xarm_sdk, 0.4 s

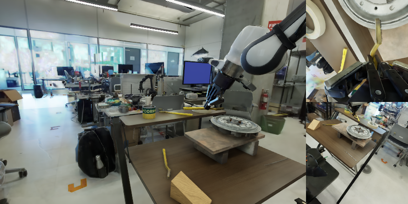R 748 31 205, 43 13 -89, -85 40 -35, 8. Camera 243 530 358, 89 -40 -20, -40 -91 2
arm.set_servo_cartesian([748.2, 30.6, 205.5, -158.8, 16.3, -108.9])
arm.set_gripper_position(73)

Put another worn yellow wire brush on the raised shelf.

arm.set_servo_cartesian([878.2, 11.5, 208.5, -151.9, 17.2, -120.9])
arm.set_gripper_position(0)
